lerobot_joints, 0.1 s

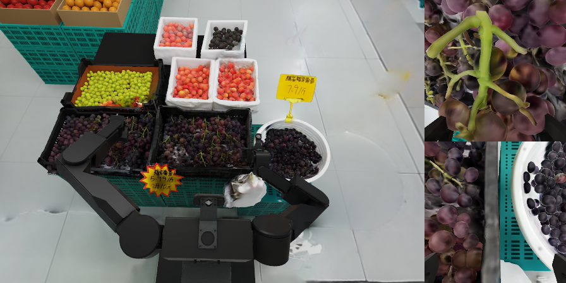R joints -40 43 54 -119 -37 -58 81, 444 -226 136, 56 0 -83, 0 -100 -1, 99. L joints 93 -51 -119 68 92 28 -77, 492 493 130, -12 33 -94, 13 -93 -34, 70. Camera -103 1 1181, 51 -1 -86, 2 -100 2
{"right_j1.pos": -40.4, "right_j2.pos": 43.1, "right_j3.pos": 54.3, "right_j4.pos": -118.6, "right_j5.pos": -37.0, "right_j6.pos": -58.2, "right_j7.pos": 81.4, "right_grip.pos": 99, "left_j1.pos": 93.2, "left_j2.pos": -51.1, "left_j3.pos": -119.1, "left_j4.pos": 68.2, "left_j5.pos": 91.7, "left_j6.pos": 27.7, "left_j7.pos": -77.0, "left_grip.pos": 70}

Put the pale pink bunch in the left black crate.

{"right_j1.pos": -40.4, "right_j2.pos": 43.1, "right_j3.pos": 54.3, "right_j4.pos": -118.6, "right_j5.pos": -37.0, "right_j6.pos": -58.2, "right_j7.pos": 81.4, "right_grip.pos": 99, "left_j1.pos": 92.3, "left_j2.pos": -50.6, "left_j3.pos": -118.5, "left_j4.pos": 67.4, "left_j5.pos": 92.5, "left_j6.pos": 27.6, "left_j7.pos": -76.6, "left_grip.pos": 68}
